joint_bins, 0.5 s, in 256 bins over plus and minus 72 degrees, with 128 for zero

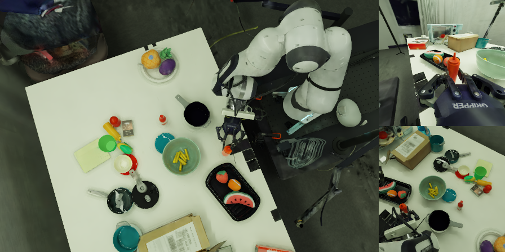R joints -39 19 17 -156 94 112 5, 397 93 73, 47 84 -28, 87 -48 0, 33. Camera 621 225 1452, -7 -20 -98, -95 33 0

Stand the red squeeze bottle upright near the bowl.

130 128 126 128 128 127 128 0
